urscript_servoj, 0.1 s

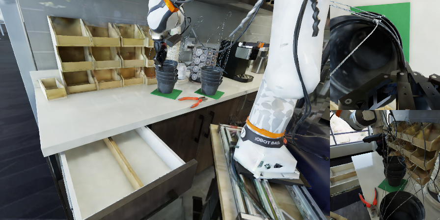R joints -20 12 -20 -115 -11 130 -17, 444 -416 177, -10 -21 -97, 26 94 -22, 3. Camera 282 511 396, 11 -88 -47, -98 -17 9
servoj([-0.3516, 0.2147, -0.3471, -2.0022, -0.1885, 2.2746, -0.3031])
rq_move(246)

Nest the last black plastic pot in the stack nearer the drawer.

servoj([-0.3593, 0.2231, -0.3427, -2.0113, -0.1576, 2.2805, -0.3177])
rq_move(255)
